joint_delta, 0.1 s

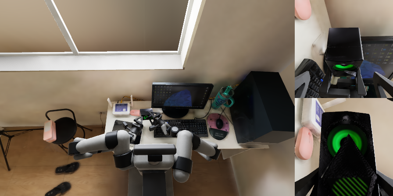R joints 0 57 -48 -127 -51 -1 13, 371 6 146, 64 76 -7, 26 -13 96, 62. L joints -28 79 -95 -146 127 -45 -20, 308 78 170, 85 -42 -33, 31 -12 94, 89. Camera -145 36 1300, 51 -1 -86, -1 -100 0

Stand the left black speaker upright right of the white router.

R503499500500505499495460 L494466543522539518531501
